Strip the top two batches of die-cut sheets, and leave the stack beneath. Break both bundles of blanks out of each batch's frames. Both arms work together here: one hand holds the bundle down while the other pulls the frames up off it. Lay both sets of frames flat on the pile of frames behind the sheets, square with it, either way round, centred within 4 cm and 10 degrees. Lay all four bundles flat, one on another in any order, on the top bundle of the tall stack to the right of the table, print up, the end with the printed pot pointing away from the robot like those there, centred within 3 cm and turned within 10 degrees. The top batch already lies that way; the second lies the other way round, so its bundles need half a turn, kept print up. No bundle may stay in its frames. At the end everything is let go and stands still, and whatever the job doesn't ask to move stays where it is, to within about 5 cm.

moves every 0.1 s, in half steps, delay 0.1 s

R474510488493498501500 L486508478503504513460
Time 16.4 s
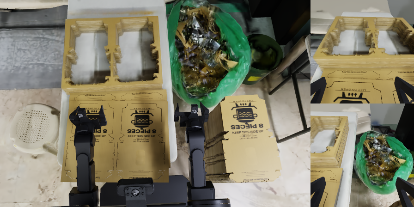C571 R532781342493536593600501507099e551794227 L424781337497534594600496504099e417793219

R446518478487496503500 L471516454505506524460
R437514475488494505500 L462528443501504526467
R427516470487492506500 L462528440501506526487
R433518468484494506500 L462516443506506529500
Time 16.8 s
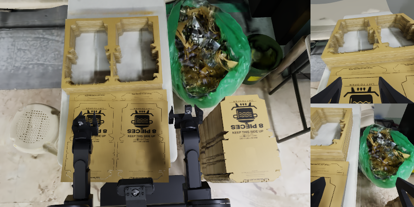C571 R525785339491543590600501509099e547794227 L421784331497530595600509501052e412791210

R435516471488494508500 L463516445502506527500
R433514471488494508500e483502496 L464522443501506526500
R432520467484494506500e489500499 L463514445506506529500
R435514471489492502500 L464518446502506524500
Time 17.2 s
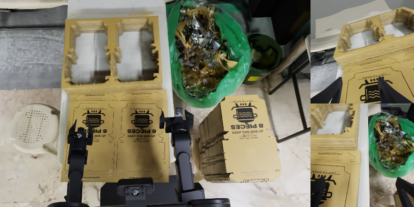C571 R514789334487553584599506511099e542795226 L415786321496523597596528498052e405786198

R438518471487494503500 L464522443501506526500
R429520466482494507500 L460518445505506530500
R433518471485494507500e490500506 L463522448500504524500
R434522470485494505500e499500511 L461526446500504524500
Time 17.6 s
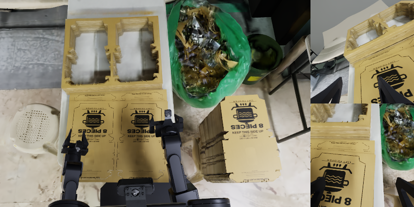C571 R503792329484560578599509513099e537795226 L409789311496518598589545495052e399780187

R429528469483490502500 L460524445504506529500
R444522477486494502500 L461532446498504525500
R438520477485494505500e487500516 L461534446498504525500
R426520472484494506500e489500520 L459526446504506529500
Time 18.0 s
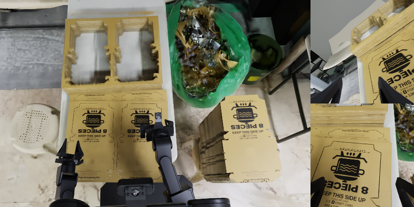C571 R492797324481568570598513515099e535795227 L403792301498513599580560494052e396773178

R434518475489490502500 L459530446500504524500
R439514481489492502500 L457534444497504524500
R431512478487492503500 L459528443501506528500
R432510479490492506500e491500532 L460528447498504525500
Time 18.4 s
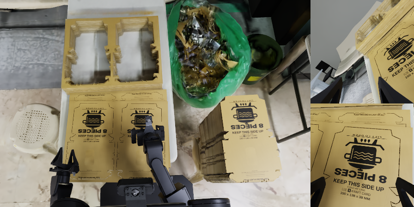C571 R483802319478575563597515517099e532795228 L398795293500508600569572494052e394767171

R438512477491490502500e507500536 L457534444498502525500
R439514476495482494500 L458528442504506529500
R455518478495486497500 L457530447498502523500
R452520472496484495500e508500525 L457536444495502525500
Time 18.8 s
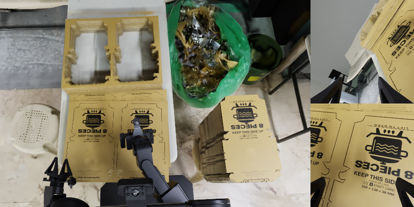C571 R469805313472579555596518523099e529795232 L392800281503503600552585496052e394762166

R445522463498478494500e513498531 L460528442502508530500
R452514472499478493500 L463532450498504523500
R467520473502478490500 L463542448492504525500
R457522466505470488500 L466538442496508532500
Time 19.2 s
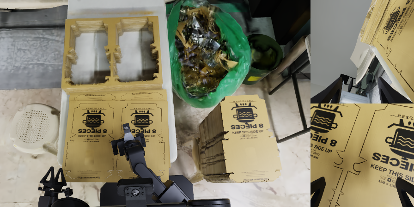C571 R460808307468581549593516534099e530795235 L387804272508501600536593496052e394759163

R471518472502478490500e522498534 L466534455494502521500
R476516478505480490500e522496541 L470538460489502518500
R474512482509474489500 L480530462493508522500
R470518471505476490500 L475530458493506522500
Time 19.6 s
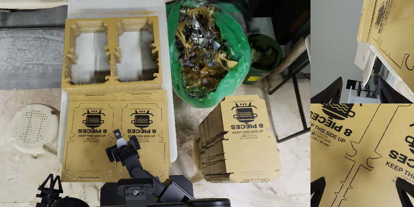C571 R453811301465582546586509549099e532795239 L384809265513504599520598493052e394758162

R483514480502486493500 L477526470490502513500
R490512488502488493500 L480518477494502511500
R488508489503488495500e510496531 L484512482496504514500
R488510489503488495500e512494535 L480516480495504512500
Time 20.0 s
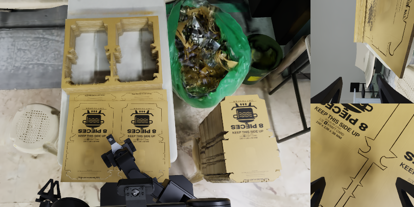C571 R448813296463582543581506558099e532794241 L382814260515508598509599490052e394758162

R492510494505488493500 L483512483495504510500
R493510492503490495500 L483510486495502510500
R492510491503490495500 L484508487496502511500
R495508494503492495500 L485508486496502511500
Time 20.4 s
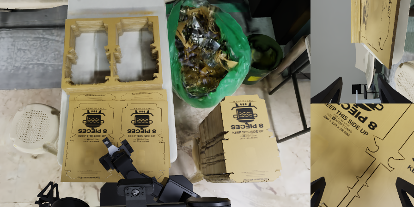C571 R445814294462583542577503564099e533794245 L382816257517511598503599488052e394758162

R493508495502492496500 L484510485497502508500
R496506498503494497500e507494526 L485506489497500505500
Re508496525 L486504493
R505502506 L489496499
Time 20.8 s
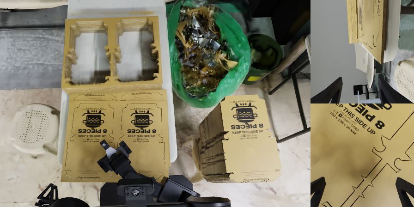C571 R444815292462583541574502567099e532794246 L381818255518513597499599487052e394758162

R505504503 L489496499
R504504502 L490496498
R504504502 L493498498
L495500497
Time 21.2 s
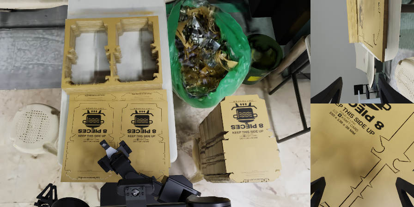C571 R444815293462583541574500568099e533793248 L380818255518513598498599487052e393757162

hold
hold
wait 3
R500510500497500497500 L500524503504500499500
R501518502493500495500 L501550504511500498500
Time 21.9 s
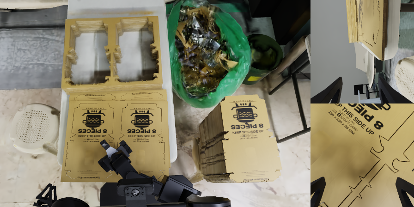C571 R444815293462583541574500568099e534793248 L380818255518514597498599486052e393757162

R501524502492500494500 L500568516512496495500
R500522506495502494500 L510570521510496494500
R497520505493502495500 L522546516509496492500
R495520504492500494500e492496518 L524526522509496492500
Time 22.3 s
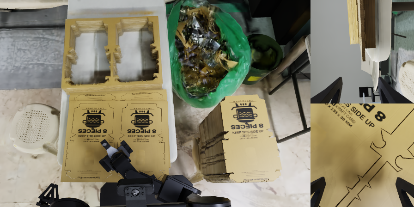C571 R445821293466586538573499568099e533793249 L379827256520506598497600495052e395767171

R497520505493500495500e494494521 L535504531509498495500
R497514508497500497500 L537500540506498495500
R495510497 L536496530506502495500
R492510494 L535492531507502496500
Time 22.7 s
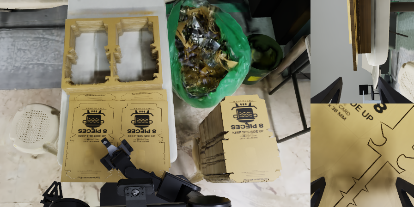C571 R446825294470589534574499568099e533792252 L381829259518503598499600497052e397770173

R491510492 L532492534
R492510491 L534490534505500496500
R494510490e498498507 L533490529505500496500
R495510488e498498510 L528490523507502496500
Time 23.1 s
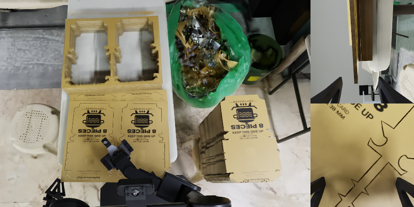C571 R446826294469589535574500567099e533792252 L384828262517503598499600497052e398771173

R495514488 L523496517505502496500
R501520489 L519498516
R502526487 L517496514
R505528488496500495500 L519496513
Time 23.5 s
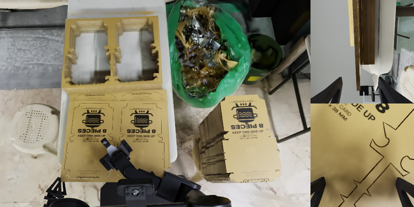C571 R445826294468588535574500567099e533792254 L385828263518502598499600498052e398771173

R506526489495500494500 L519496513
R506526489495500494500 L517496514
R506526489495500494500 L515496514
R508526488495500494500 L508496509
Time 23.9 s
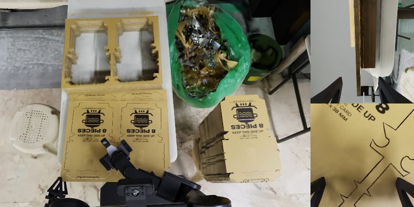C571 R444826295467587536574500567099e533792254 L387828264518501598500600499052e399772174

R506526489496500495500 L503498503
R505526488495500494500
R508526488495500494500
R506526489496500495500
R506526489495500494500
R508526488495500494500
R506526489495500494500
R508526488495500494500 L500502500500500500460
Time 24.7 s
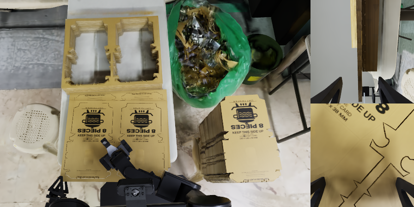C571 R444826295467587536574500567099e533792254 L387827265518500598500600500052e399772174

R506526489496500495500 L500504500500500500460
R506526489495500494500 L500504500500500500463
R508526488495500494500 L499504498500500500483
R506526489495500494500 L497502497
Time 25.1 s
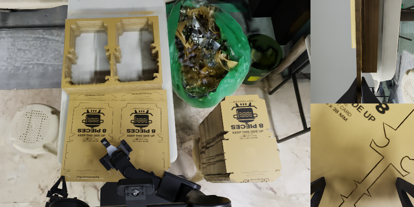C571 R444826295467587536574500567099e533792254 L388827265518500598501600500004e399773174

R508526488495500494500 L497502497
R506524489496500495500 L497496497
R506526489495500494500 L500490497
R508526488495500494500 L499474496
R506526489495500494500 L499458498
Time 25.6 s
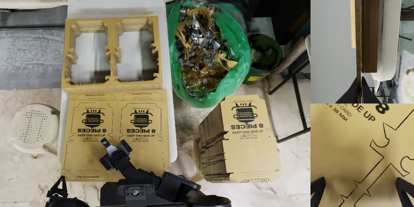C571 R444826295467587536574500567099e533792254 L387827266518500598500600500004e399773174

R508526488495500494500 L500444500
R506524489495500494500 L500436503507504502496
R508526488495500494500 L500436506507504502496
R508526488495500494500 L501436504508504503496
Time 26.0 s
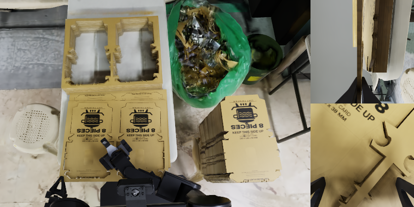C571 R444826295467587536574500568099e533792254 L388822265517502599503600498005e399768169

R508526488495500494500 L500448506508504503495
R508526488495500494500 L498464507507504505495
R508526488495500494500 L497476505505504503495
R508526488495500494500 L497478505505504503495
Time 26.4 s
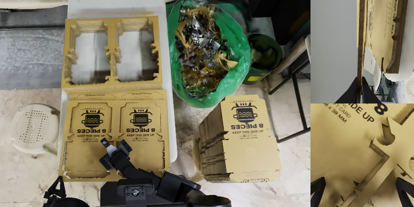C571 R444826295467587536574500568099e533792254 L388817265517501599503600499006e398766167

R508526488495500494500 L497480505504504502495
R508526488495500494500 L497480505
R506524489496500495500 L491488502
R508524488496500495500 L496498495
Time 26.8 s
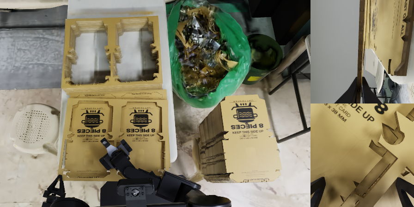C571 R444826295467587536574500568099e533792254 L388815266519498598502600501006e397765167

R508524488495500494500 L496500495
R508524488495502494500
R506524489496500495500
R506524489496500495500
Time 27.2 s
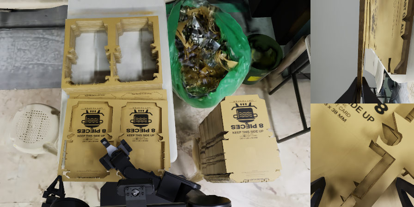C571 R444826295467587536574500568099e534792254 L388815265519499598502600501005e397765167

R508524488495500494500
R508524488495500494500
R506494489504500505500
R506462489515500514500
R507454486516500515500
R501438483515502521500
R500428487519502526500
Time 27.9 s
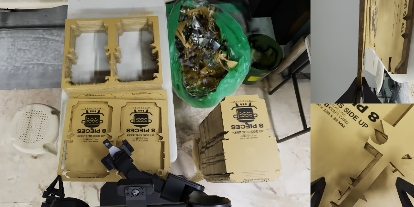C571 R446820295462581544574498567099e537792252 L388815265519499598502600501005e397765167

R504446486513502521500
R515450490511506522500
R523440496515510529500
R540434500513514534500 L500490506
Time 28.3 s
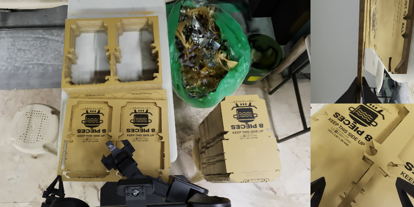C571 R447809296450568555576502566099e542793249 L388815265519499598502600501005e397765167

R546436505512518535500 L499480511502500499495
R546434511510518536500 L498456525505500496495
R546436508510516536500 L496440538508500493495
R549438511512518532500 L498440552509502495495
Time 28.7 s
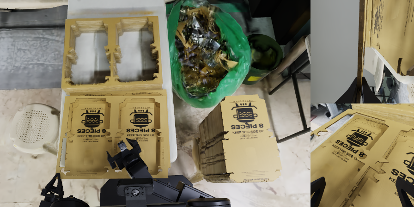C571 R453796298442548566579515559099e550793241 L387810268517498599505600501005e395764167

R548444509509518532500 L498452565506502498495
R531462502504512523500 L501472550
R531468502504510517500 L501478562508502501495
R534462505510512521500 L502490572
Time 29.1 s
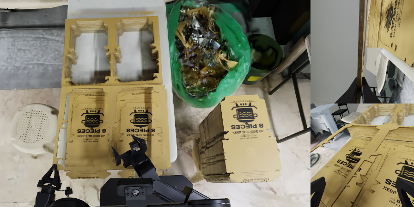C571 R460786300440531574580526554099e555793235 L385803277517496599507600503005e391763170

R539464506510514521500 L497494576
R540478497507512515500 L499498575
R543484495512510511500 L496506575
R542490493512510508500 L497506574
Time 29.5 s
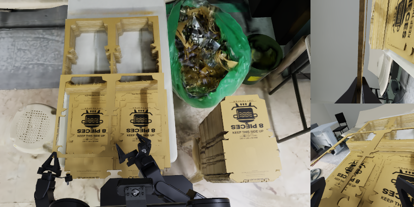C571 R466780301443517580580531550099e558792231 L384801291517494598507600505005e388768178

R546504489514510501500e530490453 L496502575498500501495
R548510485517510498500 L494502576
R552522484515512493500 L496500572
R551528483516510488500 L496500575
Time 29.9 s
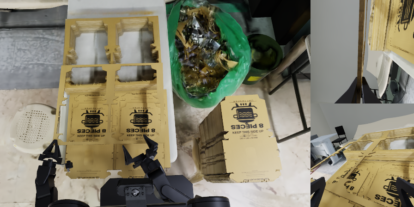C571 R473779299447504585582527550099e565790225 L383801305516495599508600504005e385773189

R550532481521510487500 L494504576500498503495
R550538478518510484500 L494504576
R549542477515508484500 L493502575
R551536477519510486500 L494504576
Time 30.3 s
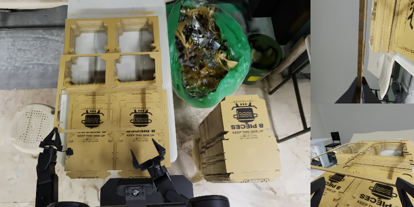C571 R482782296452493587586513549099e572786220 L382801319515494599507600504005e384776201

R551536480517510486500 L493502575
R549540477517510486500 L492502576
R551534477521510485500 L491504579
R547540478517510486500 L492504576498498501495
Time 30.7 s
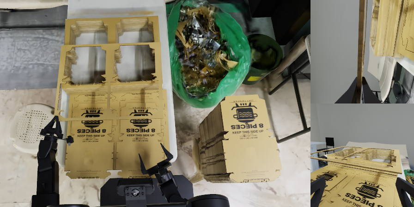C571 R491786292456481588590498544099e577783216 L381800333516494599507600505005e383778213

R546540476515510484500 L493504575
R544538475517510483500 L497506576
R543536476514508483500 L497506576
R542540475513510478500 L498508578
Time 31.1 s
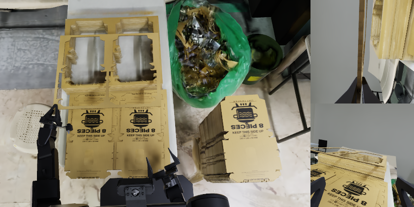C571 R499791288459472587591484538099e580781212 L378799347515495599506600505005e382779227

R540536473514510477500e501490462 L505512580
R533536474510508481500 L510512570497498497495
R532538473509512479500 L509514569496498501495
R529536470512514474500 L507516573494500502495
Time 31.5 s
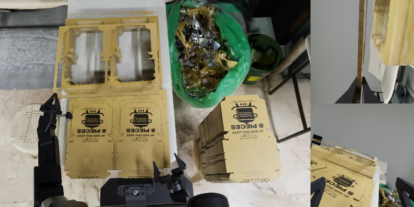C571 R505797284459467585590467530099e581779208 L376799360514495599505600504005e383777241

R523534478504510480500 L508514559
R518538472503510479500 L511512559496502501495
R519534467511514470500 L512520563492504507495
R523546462508516467500 L508522577490502506495
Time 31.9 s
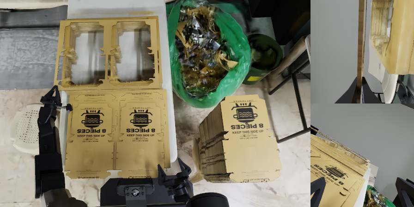C571 R511801280459466584584449520099e581778205 L375800371515498599502600502005e384774253

R520550459505516466500 L510516576491502505495
R518548463505516466500 L512518548491502502495
R515548466505516466500 L513524518493500498495
R509546471501514465500 L516522500
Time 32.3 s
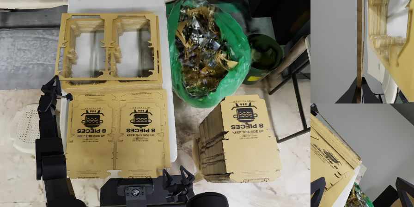C571 R514808274458468585571430509099e579778201 L375799382515501599498600499005e386767268

R506546476498514464500 L517518501
R503540482498512464500 L521514503
R497542487497512463500 L521514503
R495538488497512463500 L518510503
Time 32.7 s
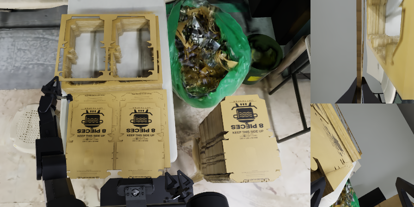C571 R515815271455476586550413502099e576778196 L374801382515502599499600498005e386767268

R497538490496512464500 L513506502
R498536489496512464500 L503502500
R497536490496510464500
R495532491497512469500
